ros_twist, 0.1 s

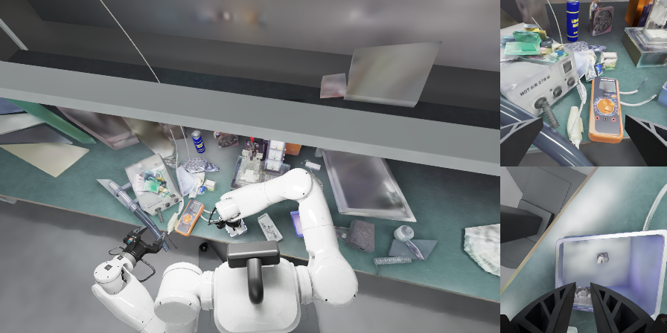R 300 76 93, -1 1 -100, 90 43 0, 14. L 258 421 212, 76 -29 -58, -35 -94 1, 90. Camera -42 0 1273, 49 -1 -87, -6 -100 -2

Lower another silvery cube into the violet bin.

right_twist: {linear: {x: -0.016, y: 0.034, z: -0.161}, angular: {x: 0.01, y: 0.02, z: 0.01}}
right_gripper: {position: 0.002}
left_twist: {linear: {x: 0.000, y: 0.000, z: 0.000}, angular: {x: 0.00, y: 0.00, z: 0.00}}
left_gripper: {position: 0.090}
